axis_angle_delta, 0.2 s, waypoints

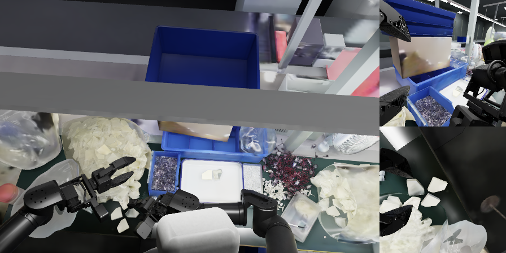R 233 245 57, -2 60 -80, 52 69 50, 60. L 375 225 279, 58 -74 -32, -25 22 -94, 92. Camera 72 14 1265, 44 2 -90, 7 -100 1

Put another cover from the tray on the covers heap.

right position: 0.2 0.0 0.3; rotation: 0.88 -0.27 -0.38 1.0; gripper: 6.1
left position: 0.0 0.1 0.0; rotation: -0.87 0.45 -0.20 0.4
